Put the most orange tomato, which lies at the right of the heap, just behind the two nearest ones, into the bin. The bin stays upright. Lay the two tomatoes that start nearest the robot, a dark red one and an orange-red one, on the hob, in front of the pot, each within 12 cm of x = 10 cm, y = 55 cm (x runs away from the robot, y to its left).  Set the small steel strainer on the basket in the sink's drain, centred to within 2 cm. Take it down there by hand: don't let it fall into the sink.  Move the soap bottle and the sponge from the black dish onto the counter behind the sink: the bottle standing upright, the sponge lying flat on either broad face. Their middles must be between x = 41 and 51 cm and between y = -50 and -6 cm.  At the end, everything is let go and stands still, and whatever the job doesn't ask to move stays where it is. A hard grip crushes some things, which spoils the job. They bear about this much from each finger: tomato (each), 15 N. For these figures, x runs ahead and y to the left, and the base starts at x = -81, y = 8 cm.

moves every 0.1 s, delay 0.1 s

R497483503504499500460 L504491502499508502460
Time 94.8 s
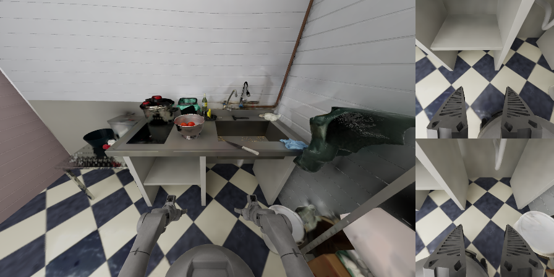C533 R563710352501584554600499501119e551609229 L448712350500586551600500501119e435609231 E500533

R495466507508499500460 L507482503498516504460
R492450508512498501477 L506473506498524506470
R491441509514497501500 L505469507498529507495
R489437509515497501500 L501467508498530508500
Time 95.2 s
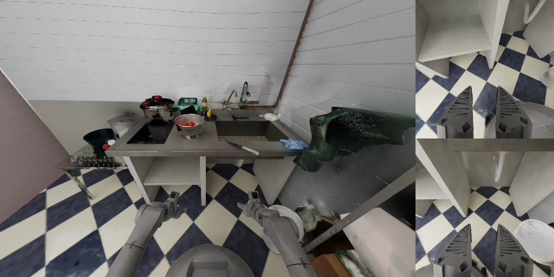C533 R561694356499576564600499503075e551607222 L454704350510587548597503475071e425606236 E500533

R489437508515497501500 L498468509498530509500
R489437509515497501500 L499468510498530509500
R489437511515497501500 L498468512499530509500
R488437513514497501500 L497467514499530509500
